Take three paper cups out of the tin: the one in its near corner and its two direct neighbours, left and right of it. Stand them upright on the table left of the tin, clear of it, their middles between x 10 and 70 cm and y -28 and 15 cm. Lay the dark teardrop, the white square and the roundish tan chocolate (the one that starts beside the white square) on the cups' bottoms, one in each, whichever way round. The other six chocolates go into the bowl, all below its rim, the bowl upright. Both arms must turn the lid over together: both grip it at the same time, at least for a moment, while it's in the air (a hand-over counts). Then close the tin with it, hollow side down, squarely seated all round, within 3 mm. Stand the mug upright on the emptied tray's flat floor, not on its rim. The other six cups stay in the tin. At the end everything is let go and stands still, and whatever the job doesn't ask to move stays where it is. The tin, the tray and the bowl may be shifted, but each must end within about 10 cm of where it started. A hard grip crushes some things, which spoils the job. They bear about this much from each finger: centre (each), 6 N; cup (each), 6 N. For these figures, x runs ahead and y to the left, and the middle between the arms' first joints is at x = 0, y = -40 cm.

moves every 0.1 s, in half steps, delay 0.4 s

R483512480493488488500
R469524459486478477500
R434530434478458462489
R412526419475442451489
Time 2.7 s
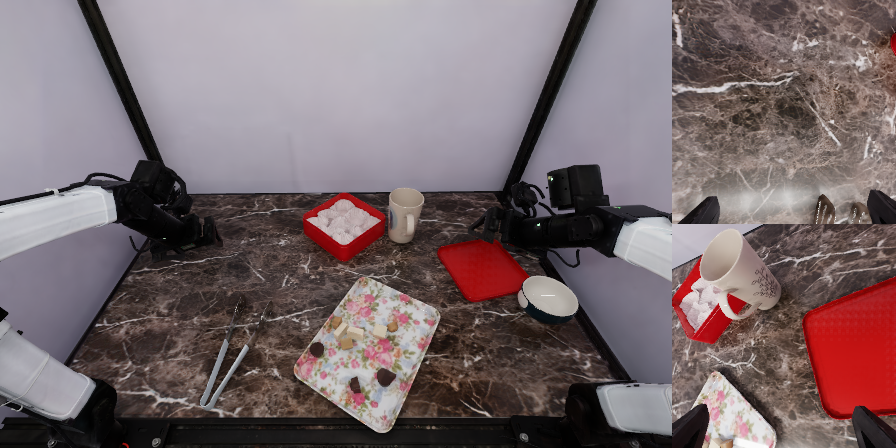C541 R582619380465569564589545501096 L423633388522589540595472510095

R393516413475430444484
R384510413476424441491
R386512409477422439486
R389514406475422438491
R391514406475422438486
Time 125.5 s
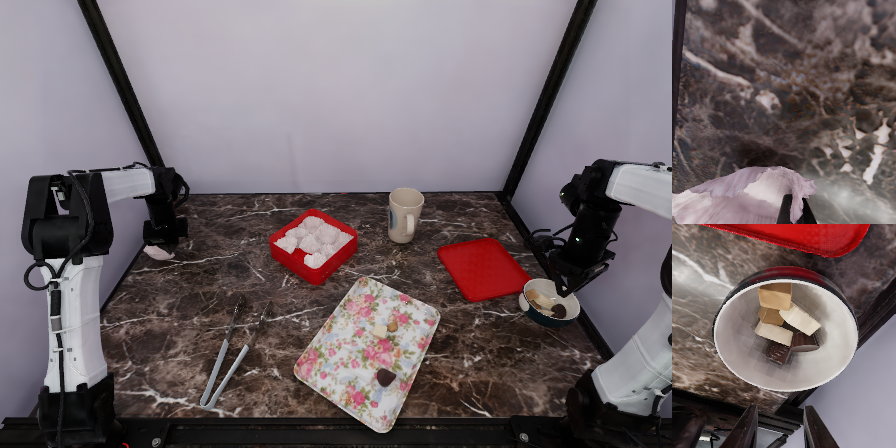C541 R620637357505598482590503543031 L386660413479597507593518533003

L502504499
hold
hold
L500502500498500499516
L500502500498500499516
L500502500498500499511
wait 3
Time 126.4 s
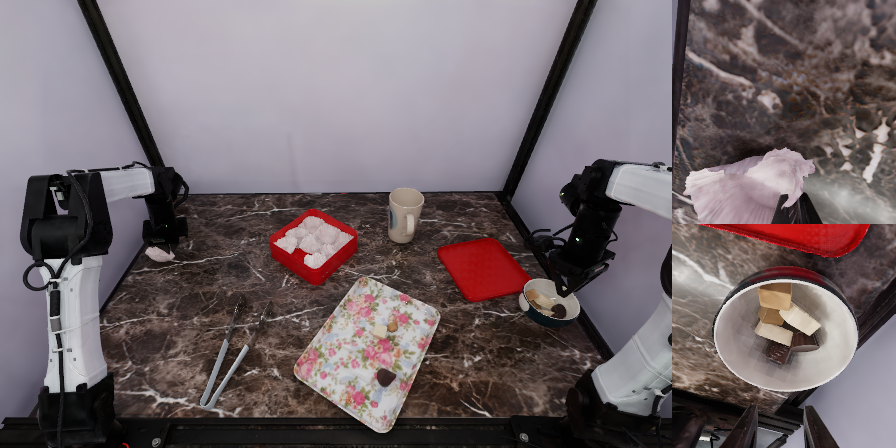C541 R620637357505598482590503543031 L386660413479597507593518533018

L506480494496500501500
L510458486492500500500
L517432491492500500500
L524416497496500499500
L554420502500512492500
L581434502502522486500
L625448496503540476500
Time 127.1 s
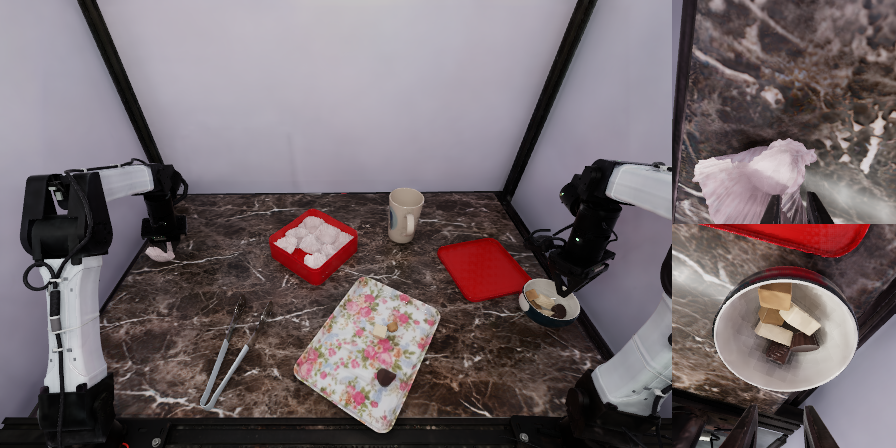C541 R620637357505598482590503543031 L386657413479598506593518533018

L656446497507552469500
L675442495511562464500
L685442491512566462500
L684450487510566461500
L682458484509564463500
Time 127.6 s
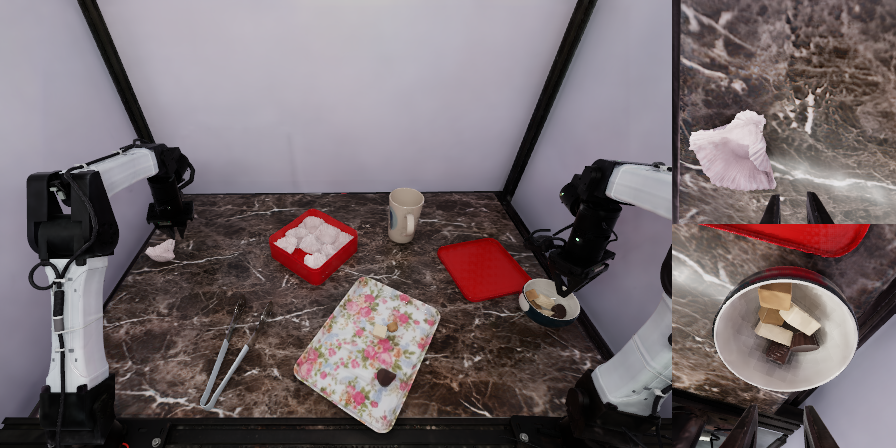C541 R620637357505598482590503543031 L400646414488599508598510519018

L682460484510564461500
L683464483510566461500
L682472480510566459500
L678486479508568461500
L666506477503564463500
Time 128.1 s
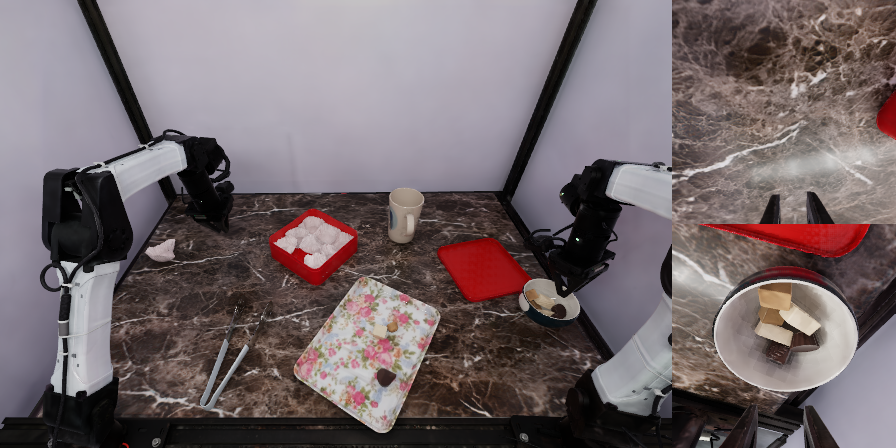C541 R620637357505598482590503543031 L433639412513598512597490480018

L657518479502560467500
L625520482499546475500
L598516486500534479500
L561510491500520485500
L533508493499512491500
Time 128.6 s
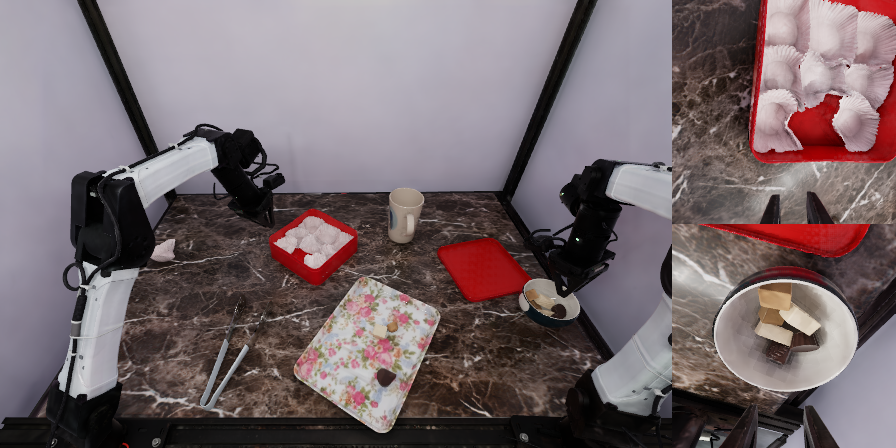C541 R620637357505598482590503543031 L462634409536593509581474447018

L520510496498508493500
L518510497497506495500
L518512497497504495500
L518512497497504495500
L516512496
